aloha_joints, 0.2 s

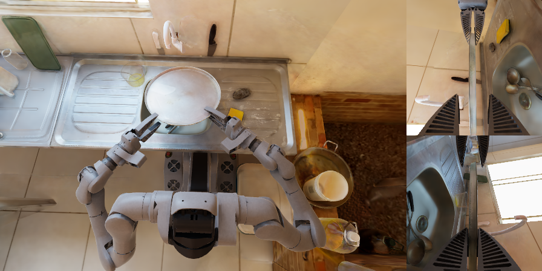R joints -120 -46 24 -152 -21 13 30, 410 -30 526, 63 77 -11, 17 0 99, 17. L joints 127 8 -53 -153 8 -38 -55, 355 189 530, 80 -59 -14, -17 0 -98, 57. Camera -16 -23 1402, 34 1 -94, 4 -100 0
[2.210, 0.132, -0.922, -2.675, 0.142, -0.671, -0.958, 0.48, -2.087, -0.801, 0.415, -2.649, -0.363, 0.229, 0.532, 0.14]

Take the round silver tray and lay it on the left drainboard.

[2.144, 0.155, -0.815, -2.692, 0.247, -0.591, -0.955, 0.48, -2.087, -0.801, 0.415, -2.649, -0.363, 0.229, 0.532, 0.00]
